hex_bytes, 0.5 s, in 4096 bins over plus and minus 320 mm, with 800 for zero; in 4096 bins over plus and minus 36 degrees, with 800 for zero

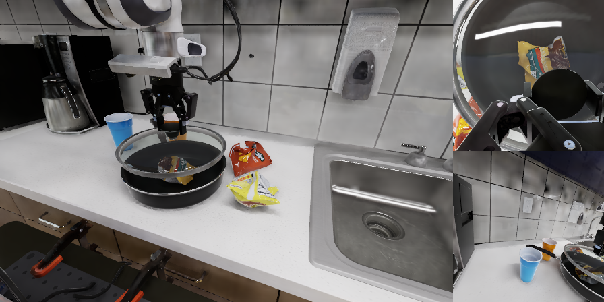R -135 212 519, -1 100 0, -94 0 35, 59. Camera 370, 1 46 89, 100 -1 0

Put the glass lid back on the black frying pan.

7FF8048AF800800800C8A
